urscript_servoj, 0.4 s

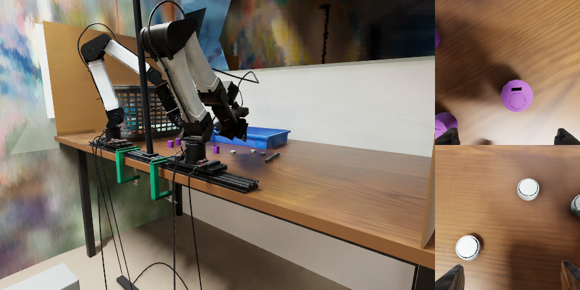R joints 9 59 14 2 0 4, 271 -208 72, 72 11 -68, 12 -99 -4, 54. L joints -35 74 40 -29 0 -1, 239 87 95, 37 -25 -89, -56 -83 0, 52. Camera -519 -792 242, 74 64 -20, 66 -75 0
servoj([0.1506, 1.0261, 0.2358, 0.0375, -0.0045, 0.0703]) # right
rq_move(114) # right
servoj([-0.6043, 1.2842, 0.6917, -0.5131, 0.0066, -0.0163]) # left
rq_move(120) # left

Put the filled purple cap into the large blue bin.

servoj([0.6197, 1.1029, 0.3805, -0.1846, 0.4471, 0.6043]) # right
rq_move(92) # right
rq_move(119) # left
